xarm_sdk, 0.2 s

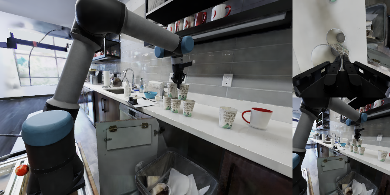R 710 30 218, 23 -3 -97, -96 13 -24, 7. Camera 26 -426 293, 63 75 -21, 77 -63 3
arm.set_servo_cartesian([709.6, 30.4, 217.6, -166.4, -0.2, -97.5])
arm.set_gripper_position(68)

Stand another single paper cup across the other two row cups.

arm.set_servo_cartesian([708.1, 30.4, 224.8, -166.5, -0.1, -97.5])
arm.set_gripper_position(277)
